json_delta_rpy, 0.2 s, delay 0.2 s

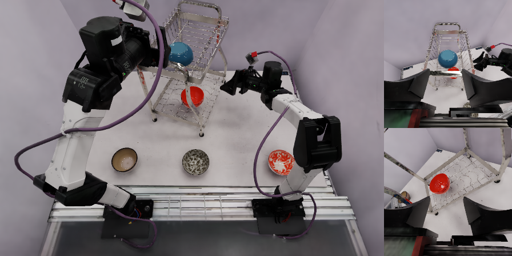R 480 -123 215, 60 77 -23, 65 -63 -42, 85. L 366 140 502, 93 -34 -14, -34 -94 -1, 85. Camera -123 24 856, 51 2 -86, 0 -100 -3

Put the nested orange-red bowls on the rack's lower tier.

{"right": {"position": {"x": 0.0, "y": 0.7, "z": -0.2}, "rotation": {"roll": -0.1, "pitch": -0.2, "yaw": -0.1}}, "left": {"grip": 1.00}}
